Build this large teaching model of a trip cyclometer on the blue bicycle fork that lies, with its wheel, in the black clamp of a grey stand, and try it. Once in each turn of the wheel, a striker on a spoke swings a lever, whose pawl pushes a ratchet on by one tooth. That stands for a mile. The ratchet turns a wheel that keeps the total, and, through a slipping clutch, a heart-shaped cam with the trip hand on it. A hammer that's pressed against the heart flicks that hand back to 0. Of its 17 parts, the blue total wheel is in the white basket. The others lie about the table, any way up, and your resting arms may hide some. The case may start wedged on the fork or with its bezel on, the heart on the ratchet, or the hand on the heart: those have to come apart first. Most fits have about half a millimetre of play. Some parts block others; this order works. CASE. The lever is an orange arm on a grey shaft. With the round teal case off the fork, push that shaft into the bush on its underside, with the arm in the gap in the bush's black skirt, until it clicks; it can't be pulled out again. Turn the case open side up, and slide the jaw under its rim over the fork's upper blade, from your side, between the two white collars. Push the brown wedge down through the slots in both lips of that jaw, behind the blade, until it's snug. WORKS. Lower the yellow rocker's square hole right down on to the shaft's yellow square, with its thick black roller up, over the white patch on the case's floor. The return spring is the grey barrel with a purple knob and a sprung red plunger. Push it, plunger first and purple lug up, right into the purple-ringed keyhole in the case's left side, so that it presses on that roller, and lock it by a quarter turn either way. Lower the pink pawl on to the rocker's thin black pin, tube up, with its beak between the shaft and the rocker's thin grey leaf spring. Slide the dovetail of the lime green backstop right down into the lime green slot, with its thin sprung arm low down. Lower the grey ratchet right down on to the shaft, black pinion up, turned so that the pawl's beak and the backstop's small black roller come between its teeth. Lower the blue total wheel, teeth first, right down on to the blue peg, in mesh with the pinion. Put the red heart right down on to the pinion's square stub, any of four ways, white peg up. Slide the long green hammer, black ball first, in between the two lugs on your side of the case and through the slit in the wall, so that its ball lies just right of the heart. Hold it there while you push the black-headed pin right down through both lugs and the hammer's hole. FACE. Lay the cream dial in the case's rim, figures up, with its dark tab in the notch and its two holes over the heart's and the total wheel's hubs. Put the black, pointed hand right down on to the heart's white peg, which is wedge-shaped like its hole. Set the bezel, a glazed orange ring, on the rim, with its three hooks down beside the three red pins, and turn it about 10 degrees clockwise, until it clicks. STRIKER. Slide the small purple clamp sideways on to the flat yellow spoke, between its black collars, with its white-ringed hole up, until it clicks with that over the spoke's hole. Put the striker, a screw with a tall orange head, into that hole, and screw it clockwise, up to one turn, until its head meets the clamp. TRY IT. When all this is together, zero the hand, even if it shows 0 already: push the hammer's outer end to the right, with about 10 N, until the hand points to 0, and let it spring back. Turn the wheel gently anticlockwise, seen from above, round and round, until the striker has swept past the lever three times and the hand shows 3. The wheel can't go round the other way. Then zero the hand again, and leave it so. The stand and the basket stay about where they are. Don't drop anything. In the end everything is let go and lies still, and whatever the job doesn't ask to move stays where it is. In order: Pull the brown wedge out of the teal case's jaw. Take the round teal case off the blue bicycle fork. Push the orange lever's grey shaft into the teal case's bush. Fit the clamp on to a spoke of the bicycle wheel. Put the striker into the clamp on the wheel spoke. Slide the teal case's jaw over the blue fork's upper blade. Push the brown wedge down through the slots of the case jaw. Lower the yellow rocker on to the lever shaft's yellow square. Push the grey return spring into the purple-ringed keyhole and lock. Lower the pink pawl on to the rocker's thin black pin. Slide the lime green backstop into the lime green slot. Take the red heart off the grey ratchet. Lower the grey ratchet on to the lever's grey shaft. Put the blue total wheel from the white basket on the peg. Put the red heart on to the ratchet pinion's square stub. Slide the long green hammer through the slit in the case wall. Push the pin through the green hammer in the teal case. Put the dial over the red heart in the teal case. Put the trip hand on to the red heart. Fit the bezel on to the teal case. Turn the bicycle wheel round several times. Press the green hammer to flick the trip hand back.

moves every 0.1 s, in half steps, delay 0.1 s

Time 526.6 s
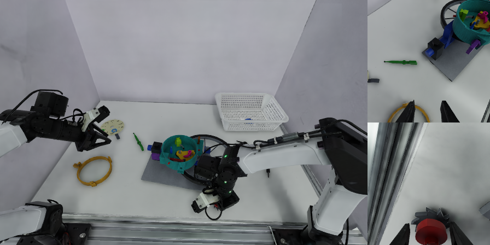C541 R537664324501600499457501590048 L436616361561568541556500417025

R502500501500498500460
R500500500500500500466
R500498500500500500467
R500498500500500500467
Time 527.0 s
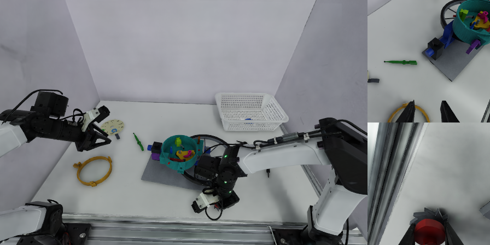C541 R537664324501600499457501590034 L436616361561568541556500417025

R500498500500500500467
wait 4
R500490500
R500482500
R500474500
R500464500
R500446500
R495428502
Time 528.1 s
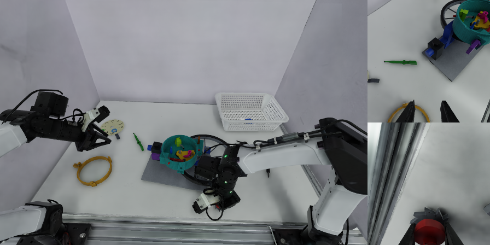C541 R538663323503600498457503590034 L436616361561568541556500417025

R490434505
R492450503
R497470501
R498480499
